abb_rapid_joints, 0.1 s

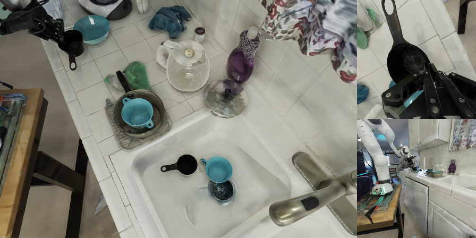R joints 25 -18 23 -152 -9 146 -30, 334 310 284, 28 -1 -96, -96 9 -28, 4. Camera 713 -328 896, 3 45 -89, 100 -6 0
MoveAbsJ [24.7,-18.0,22.7,-151.5,-9.0,145.7,-29.6], vmax, fine, tool0;
g_MoveTo 3.5;

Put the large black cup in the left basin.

MoveAbsJ [26.2,-19.5,21.2,-151.4,-6.4,143.1,-33.0], vmax, fine, tool0;
g_MoveTo 0.4;
